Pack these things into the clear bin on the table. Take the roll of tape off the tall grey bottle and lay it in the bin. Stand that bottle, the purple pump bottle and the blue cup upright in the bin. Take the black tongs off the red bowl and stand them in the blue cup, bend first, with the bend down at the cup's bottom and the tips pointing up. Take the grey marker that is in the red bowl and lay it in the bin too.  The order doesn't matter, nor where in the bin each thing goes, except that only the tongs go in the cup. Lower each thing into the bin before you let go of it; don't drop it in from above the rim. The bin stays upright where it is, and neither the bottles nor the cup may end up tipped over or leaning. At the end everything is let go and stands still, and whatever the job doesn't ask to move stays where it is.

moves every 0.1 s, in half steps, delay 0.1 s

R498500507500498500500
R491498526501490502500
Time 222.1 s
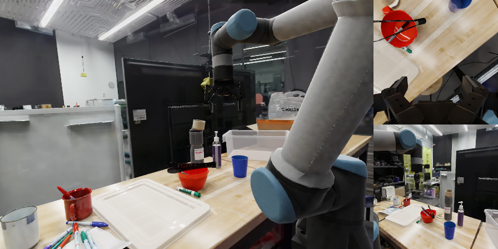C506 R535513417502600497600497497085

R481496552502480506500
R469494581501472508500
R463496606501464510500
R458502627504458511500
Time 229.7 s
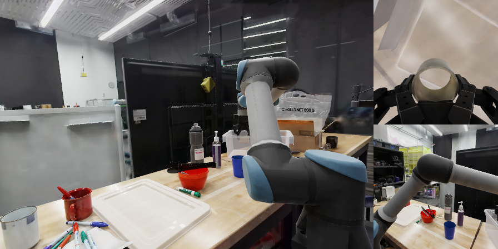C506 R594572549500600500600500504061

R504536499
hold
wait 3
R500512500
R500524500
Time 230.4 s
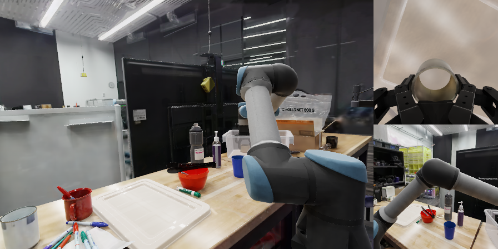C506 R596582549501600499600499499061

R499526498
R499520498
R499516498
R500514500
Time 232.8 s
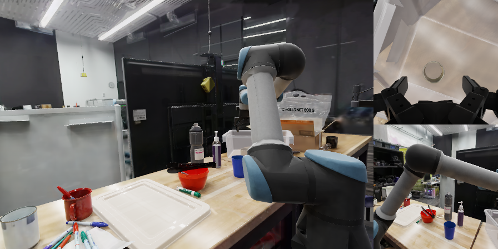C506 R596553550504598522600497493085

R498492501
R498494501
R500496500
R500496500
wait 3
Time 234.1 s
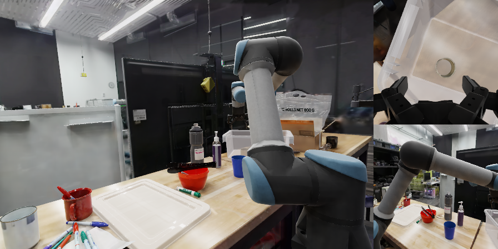C506 R580546544509596527599493491085

R256390347539508485500
R346428392527506491500
R359430375530506497500
R359430348534506502500
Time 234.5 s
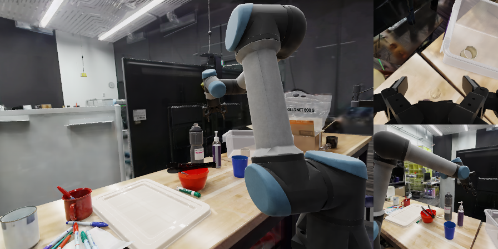C506 R543529522518587545598487485085

R329410292546508506500
R375424311541506510500
R418446348531504511500
R454468401519502508500
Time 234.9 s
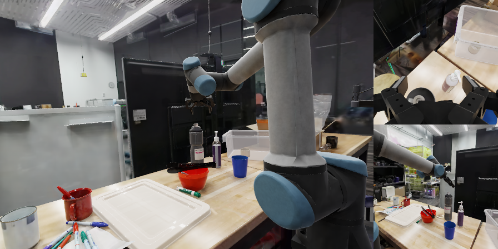C506 R517514489517574565598496479085

R482490457508502504500
R497500490
R502506499
R500506500
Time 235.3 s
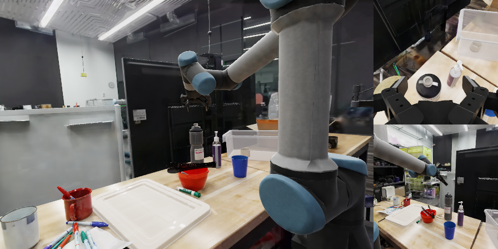C506 R513511481515571569598500479085

R500504500
R501504502
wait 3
R487544494
R464622474
R457650463
R473598473
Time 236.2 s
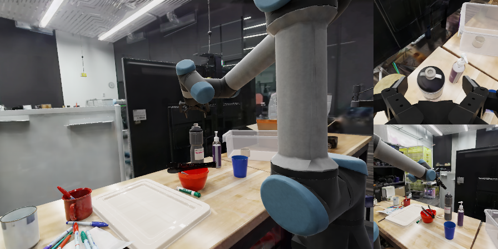C506 R510524478515571569598500478085

R493530490
hold
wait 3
R502508508
R503516516
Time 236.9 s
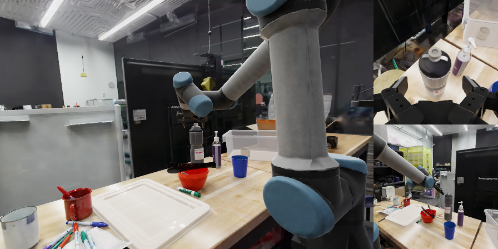C506 R508532476515571569598500478085

R505524523
R504520518
R506520519
R506522519
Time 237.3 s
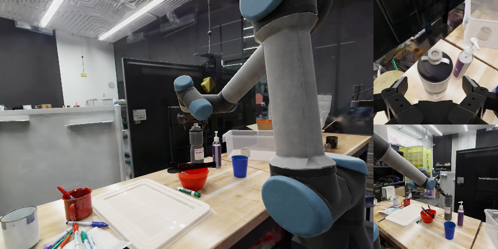C506 R508535479515571569598500478085

R508526525
R504520518
R504520520
R504520520
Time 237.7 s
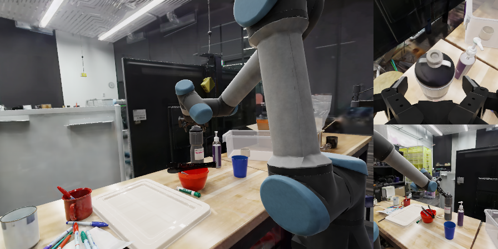C506 R509539483515571569598500478085

R506524525
R504518520
R504516520
R504516520
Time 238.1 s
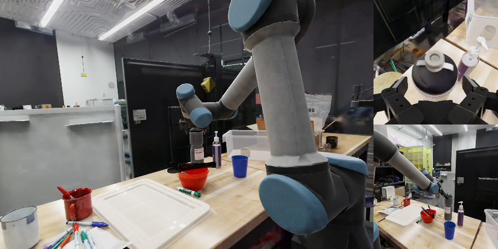C506 R510542486515571569598500478085

R504516520
R503514516
R502508512
R501506510
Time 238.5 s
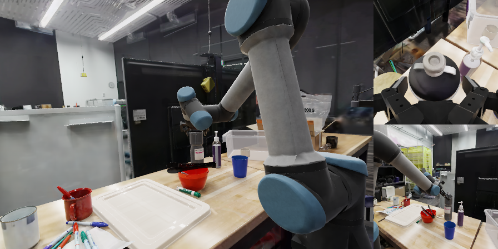C506 R511545488516571569598500478085

R500502506500500500460
R499500504500500500460
R499500504500500500460
R499500504500500500460
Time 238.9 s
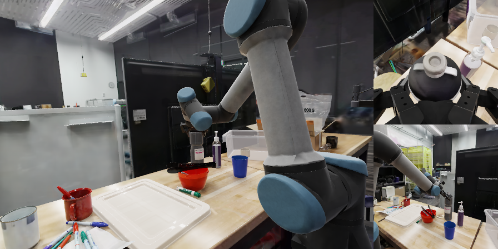C506 R511546489516571569598500478069

R499500503500500500460
R501500502500500500460
R501492502
R501484502
R500460500
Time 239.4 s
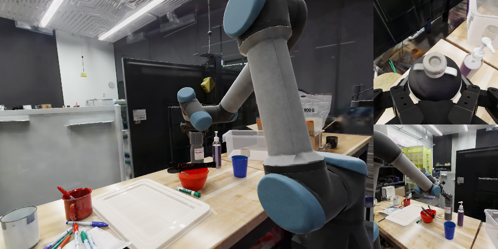C506 R511545489516571569598500478069

R500440500
R503408510
R504388518
R509378535
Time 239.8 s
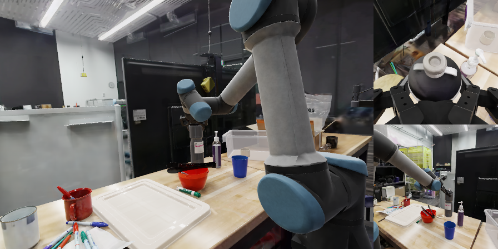C506 R511534490516571568598499478069

R513380546
R518388563502498499490
R519392572
R522404583501496502490
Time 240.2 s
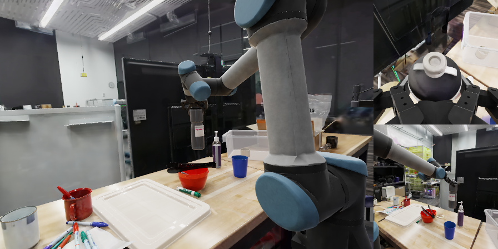C506 R513514500516571569598499479069

R522412588
R520434576
R515452560
R510478530
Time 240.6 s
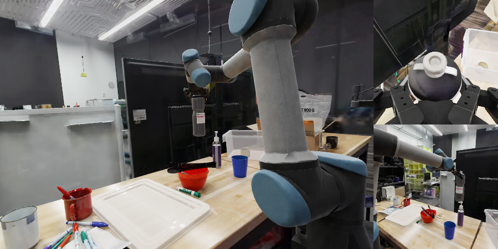C506 R517499514514571569598500480069

R504490513
hold
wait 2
R523500526
R586502592
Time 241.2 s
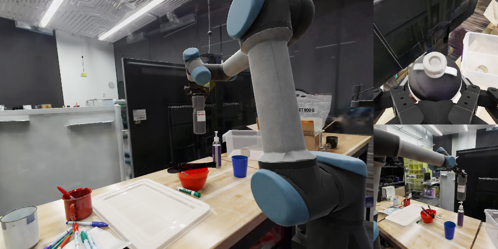C506 R518497518514571569598500480069

R676502669498500501490
R761504713
R690502641
R707504623
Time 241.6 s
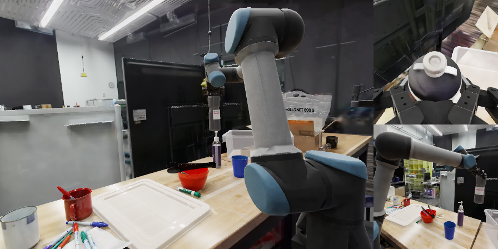C506 R550498546514572568598500480069

R712502605502500499490
R685502588
R605502540
R535500512
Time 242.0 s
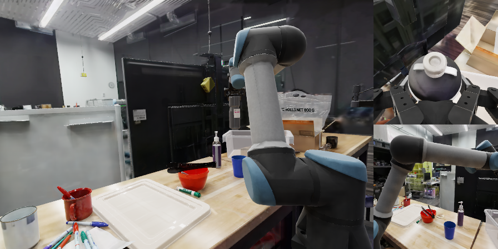C506 R583498563514571569598500480069

R526500510
hold
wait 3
R512550519
R544660551499500498490
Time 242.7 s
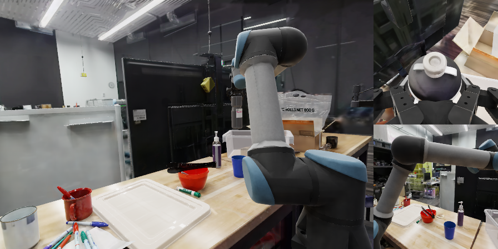C506 R587499564514571569598500480069

R570758568
R552694544
R534632521497502499490
R514550504
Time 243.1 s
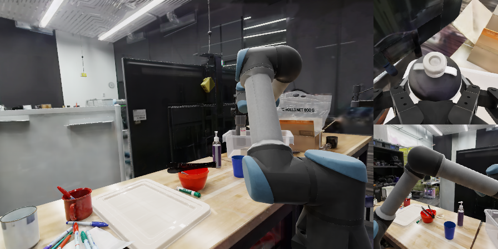C506 R596532574515571569598499480069

R511540503
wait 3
R502504499
R500508500
R500518500503498501490
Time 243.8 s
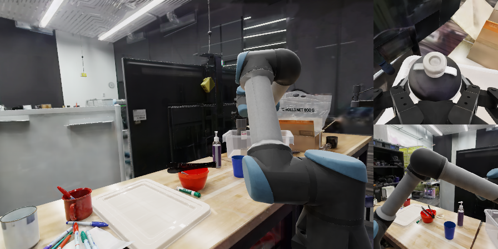C506 R597538574515572568598499479069

R500526500
R500526500
R500522500
R499516498
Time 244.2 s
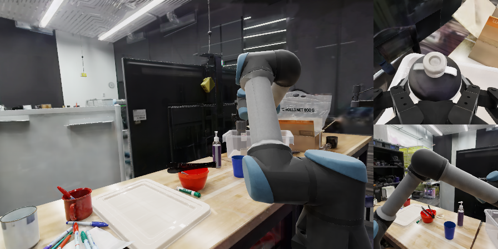C506 R597542574515571569598499480069

R499512498
R500508500
R500504500
R500504500500500500516
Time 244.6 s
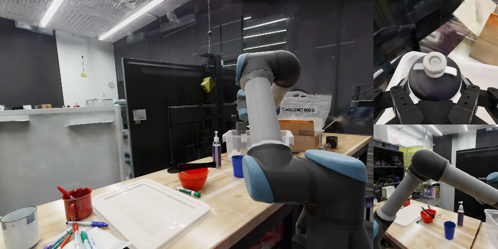C506 R597543574514571569598499480069

R500502500500500500516
R500502500500500500516
R500502500500500500509
R501496496
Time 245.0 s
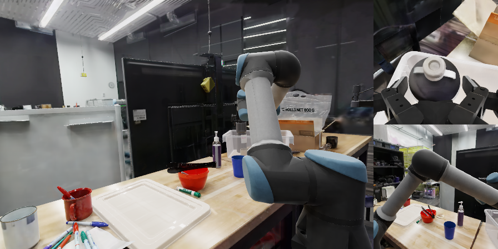C506 R597543574515571569598499480085

R499492490
R495472472
R491454459
R486428435
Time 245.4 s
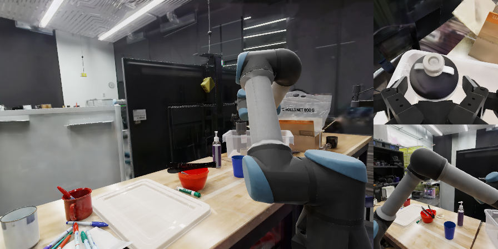C506 R597541571515571569598499480085

R482414424
R472406412500500500490
R463406411502500499490
R451410411502500499492
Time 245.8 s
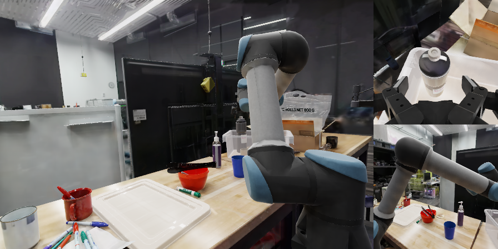C506 R593528558514571569598499480079

R445412413
R439416413502498499500
R439418413
R435420414504496501500
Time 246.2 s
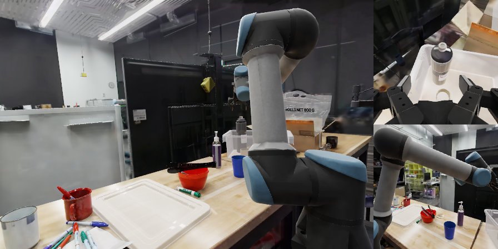C506 R584513542514571569598499481075

R433420414
R430422413
R430422413504498499500
R443438428
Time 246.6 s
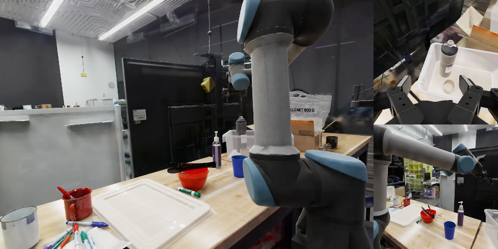C506 R572499527513569571598500482075

R455450445
R476474472
R489486485
R499494496
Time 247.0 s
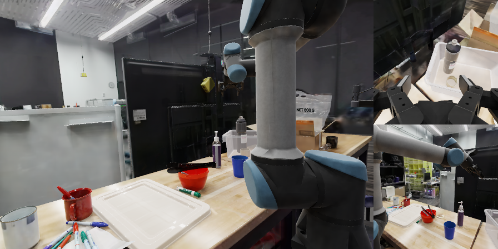C506 R565492518513569572599499483075

R499494496
R499496498
R499496498
R499496498
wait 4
R491514497
R469554489
R441606473
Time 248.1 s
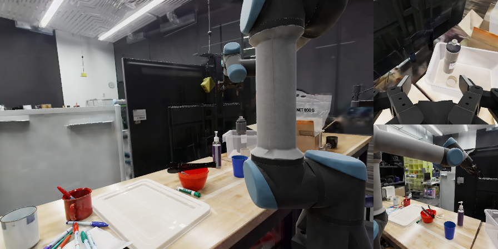C506 R564493517513568572599500483075

R417654451
R407680425
R405688400
R417678384
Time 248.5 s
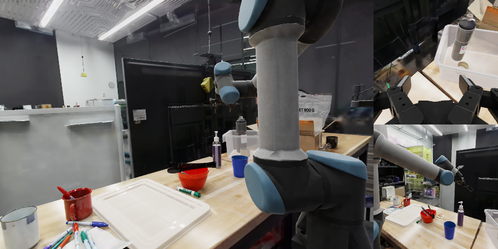C506 R549519507513568572599500483075

R433654381
R454618395
R473574429
R490536468
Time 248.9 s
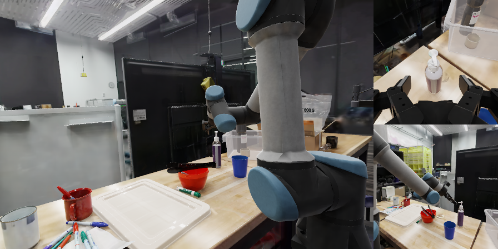C506 R538544487513568572599500483075

R498514492
R500506500
R500506500
R500506500
R500504500
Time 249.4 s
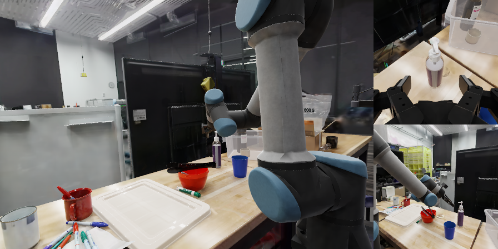C506 R537547485513568572599500483075

hold
hold
R501510508
R503518516
R503524524
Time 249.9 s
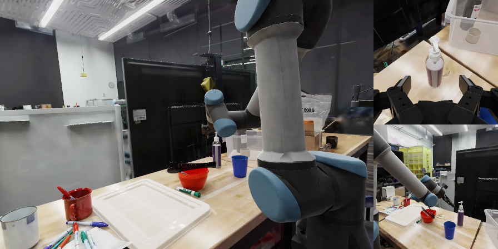C506 R537548485513568572599499483075

R503520524
R503518524
R504518526
R504520526
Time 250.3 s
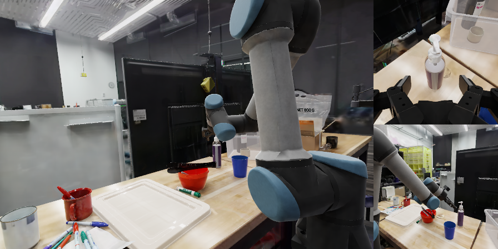C506 R537553489513568572599499483075

R504520526
R506518525
R505518528
R505518528
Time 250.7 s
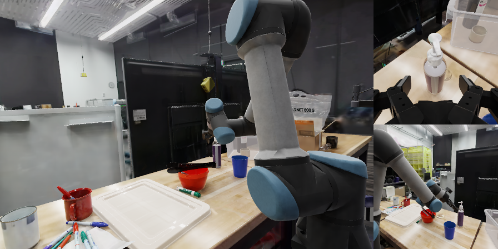C506 R538557493513568572599499483075

R504518526
R506518525
R504520526
R504520526
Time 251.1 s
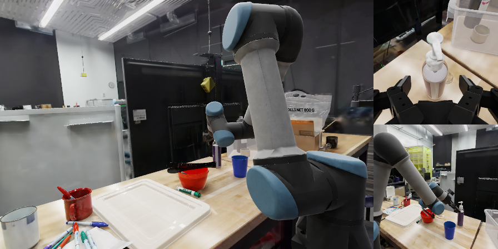C506 R539561497513568572599499483075

R504518526
R505516523
R503516524
R502514520
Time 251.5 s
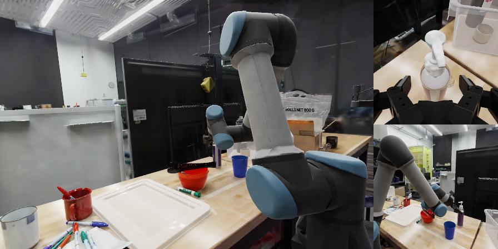C506 R540564501513568572599499483075

R504512518
R504506511
R503502510
R500498506500500500460
